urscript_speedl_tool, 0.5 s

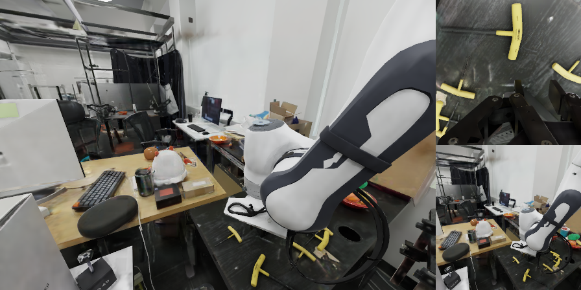R 129 412 366, 10 98 16, -87 1 49, 35. Camera 569, 0 36 93, 100 -1 0

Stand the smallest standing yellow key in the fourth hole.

speedl(in_tool([0.082, -0.021, 0.065, 0.06, -0.48, 0.16]), a=5)
rq_move(153)
